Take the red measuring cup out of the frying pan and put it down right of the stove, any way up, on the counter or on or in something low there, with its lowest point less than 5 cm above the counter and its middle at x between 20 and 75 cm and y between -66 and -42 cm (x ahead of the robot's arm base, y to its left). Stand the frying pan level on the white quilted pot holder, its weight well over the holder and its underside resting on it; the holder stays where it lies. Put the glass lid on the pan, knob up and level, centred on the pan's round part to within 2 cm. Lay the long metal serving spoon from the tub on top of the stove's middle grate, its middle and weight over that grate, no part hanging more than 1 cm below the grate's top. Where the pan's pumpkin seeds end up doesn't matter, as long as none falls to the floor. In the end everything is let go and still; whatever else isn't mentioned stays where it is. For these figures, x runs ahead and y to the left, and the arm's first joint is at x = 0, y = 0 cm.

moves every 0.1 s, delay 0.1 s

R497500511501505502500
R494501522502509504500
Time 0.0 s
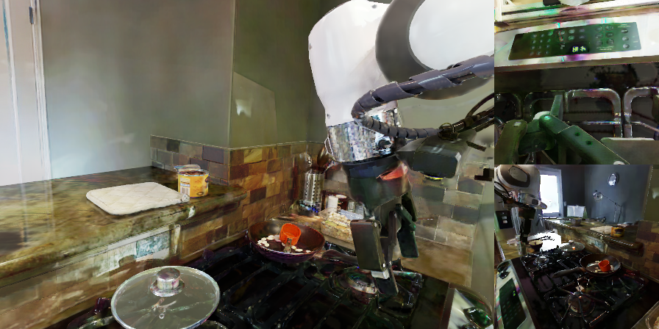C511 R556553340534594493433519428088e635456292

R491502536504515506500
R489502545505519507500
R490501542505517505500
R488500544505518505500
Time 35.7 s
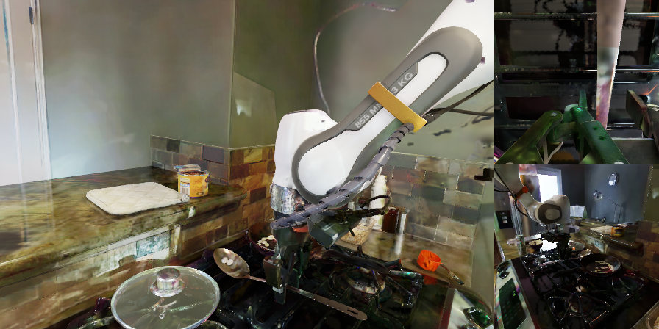C511 R525587379500600500436500423044e605454320

R502449513507489494500
R502455520510484492500
R502465523512481491500
R502478525513479491500
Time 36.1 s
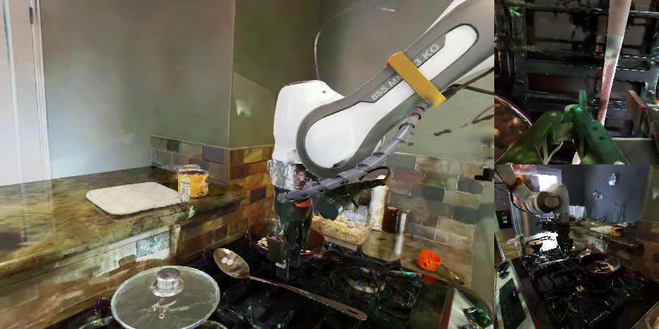C511 R526573384504599510445511417044e609453316

R502486527513479490500
R502490528513478491495
R501492527512479492495
R499493522509484494500
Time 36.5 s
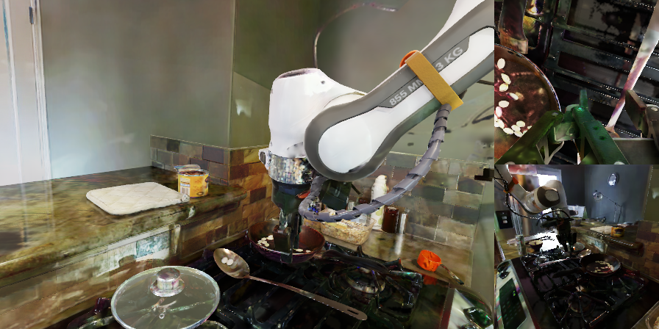C511 R527570390509596526464527411039e610453315

R499494520509486496500
R499495519508487497500
R499496518508487497500
R501497516507488498500
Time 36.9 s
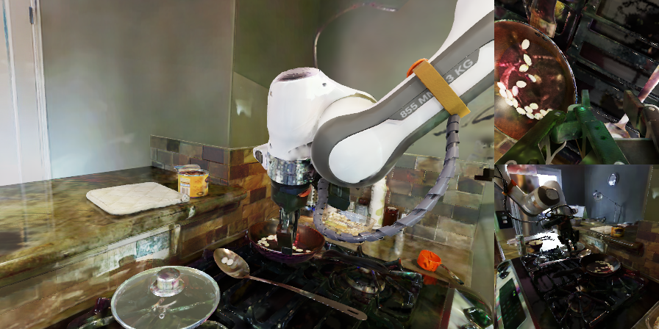C511 R527568395509593535475537410039e610453315

R501498512505490498500
R501498511505491498500
R501497512505490498500
R501497512505491498500
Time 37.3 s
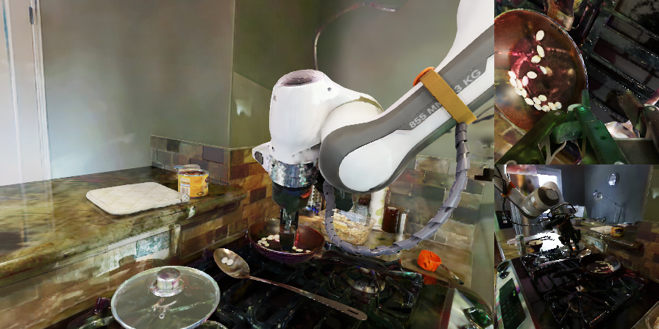C511 R527568397508591541482542411039e611453315

R501498509503493499500
R501499506502495499500
R501499505501495499500
R501499504501496499500
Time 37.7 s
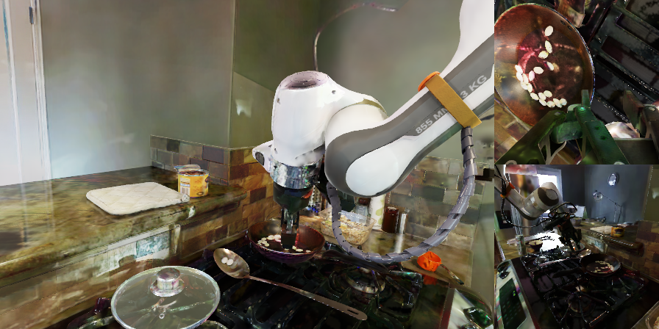C511 R527567399507590544485544411039e611453315

R501499505501496499500
R501500504
R500500503
hold
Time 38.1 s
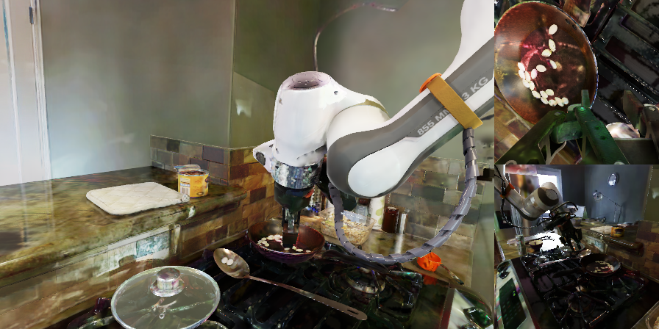C511 R527567400506589545488545411039e611453314

hold
hold
hold
R500512505
R500523510
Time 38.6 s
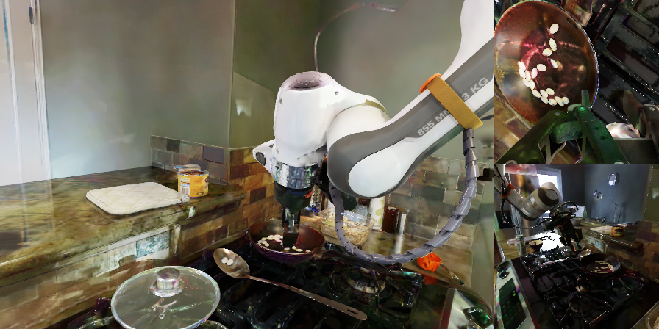C511 R527567400506589545489545411039e610453315

R500536515
R499547519
R497545518498503501500
R496541517498503501500
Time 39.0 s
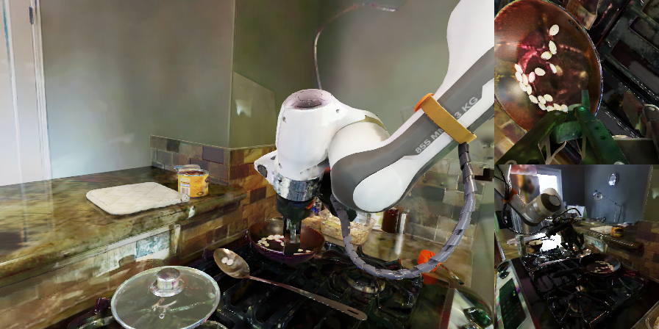C511 R529576404505589545492545411039e607454319

R495534517499504501500
R493522514500504501500
R493514511500503501500
R492507508500503501500
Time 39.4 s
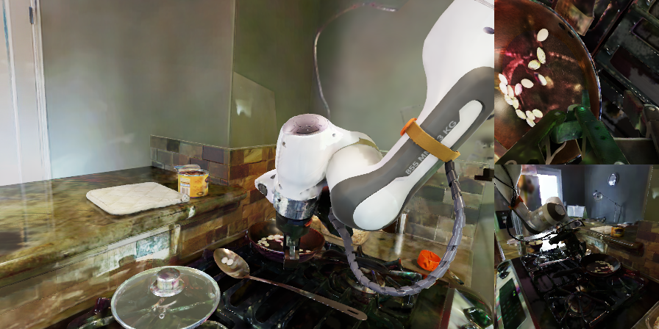C511 R529584406506590544491544411039e603455324

R493504507501503501500
R494503507501503501461
R494504506501503501461
R495504505500503501465
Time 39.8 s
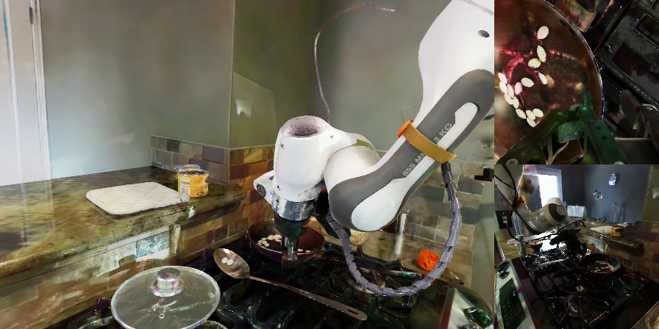C511 R529584407506589544490545411026e602456326

R496504503500502501475
R497503501500501500485
R498501500500500500494
R500501499500500500494
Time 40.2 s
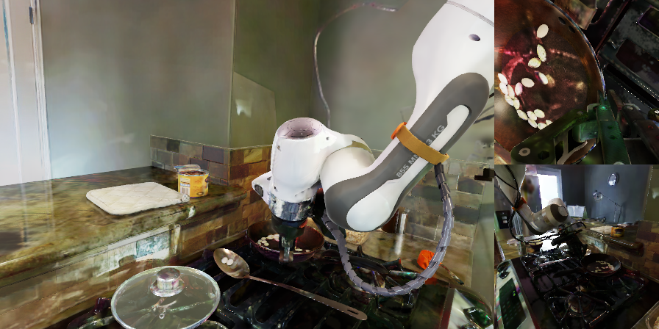C511 R528585408506589544488545411007e601456327

R500501499500500500494
hold
hold
hold
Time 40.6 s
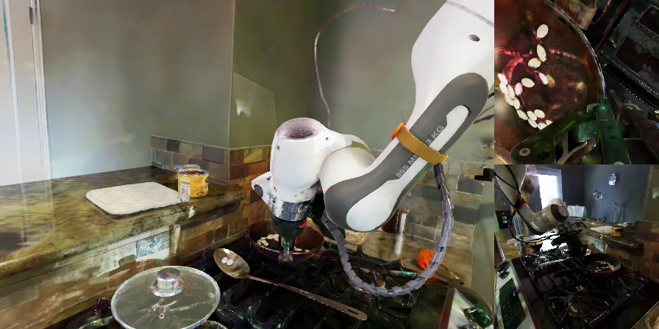C511 R527585408506589544488545411007e601456326

hold
R500488497
R499476496
R498454495
R497434494
R499426495
R502426495
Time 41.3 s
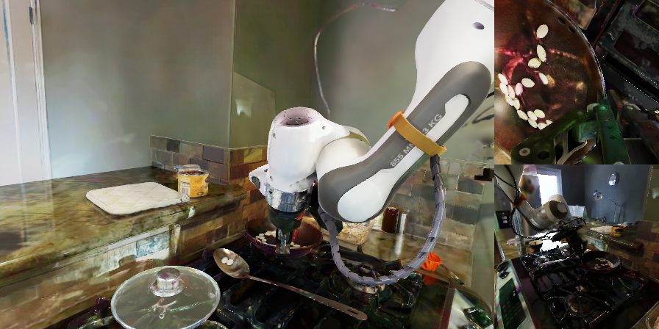C511 R525576407505590543486543411007e603455323

R505445495
R508463496
R508477497
R508484497
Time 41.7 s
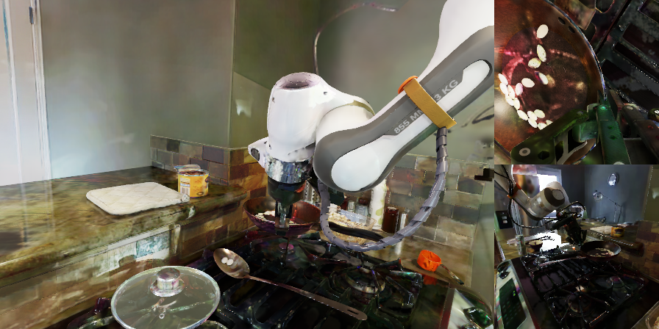C511 R524566407505589544486545412007e608454318

R507485497
R507485497
R506484498
R505486499
